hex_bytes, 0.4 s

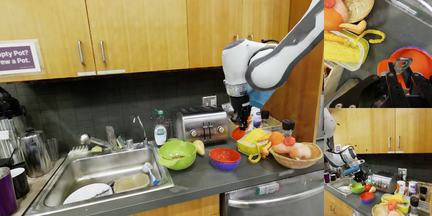R 324 240 656, 25 92 29, -73 38 -57, 17. Camera 450, -2 20 98, 100 8 0

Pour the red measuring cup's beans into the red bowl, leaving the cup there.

7FD804800800800800FFF
